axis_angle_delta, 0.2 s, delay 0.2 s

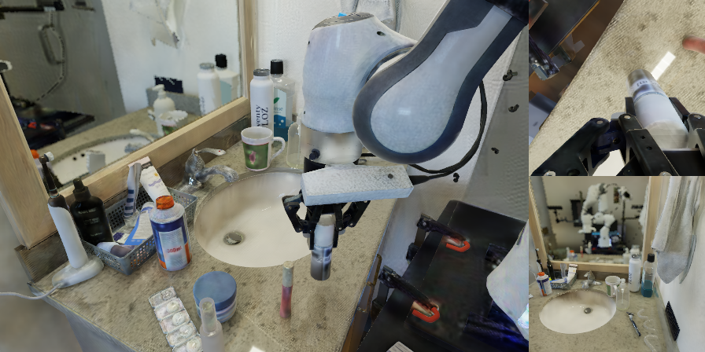R 307 170 113, 0 -1 -100, 69 72 -1, 36. Camera 97 570 502, 55 -66 -51, -77 -64 -1

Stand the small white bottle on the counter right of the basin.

position: 1.0 -6.0 3.8; rotation: 0.08 -0.05 -1.00 3.3; gripper: 0.0
